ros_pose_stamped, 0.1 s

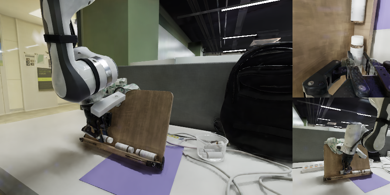R 506 80 61, 32 -2 -95, -94 7 -32, 23. Camera 85 -328 298, 88 45 -12, 46 -89 2
pose: {position: {x: 0.5056, y: 0.0803, z: 0.0614}, orientation: {x: -0.673, y: 0.722, z: -0.120, w: 0.110}}
gripper: {position: 0.0229}

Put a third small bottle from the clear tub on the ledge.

pose: {position: {x: 0.5035, y: 0.0801, z: 0.0624}, orientation: {x: -0.674, y: 0.721, z: -0.121, w: 0.110}}
gripper: {position: 0.0003}
